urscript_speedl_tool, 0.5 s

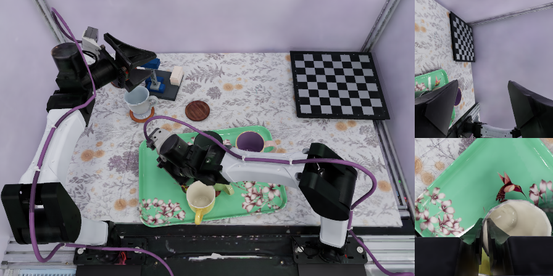R -121 843 387, -57 72 41, 58 0 81, 7. L -169 598 577, 69 14 71, 31 -94 -12, 71. Camera 948, -2 86 51, 100 3 0

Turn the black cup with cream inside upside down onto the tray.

speedl(in_tool([0.078, 0.000, -0.083, 0.00, 0.00, 0.00]), a=5) # right
rq_move(255) # right
speedl(in_tool([0.000, 0.000, 0.000, 0.00, 0.00, 0.00]), a=5) # left
rq_move(50) # left
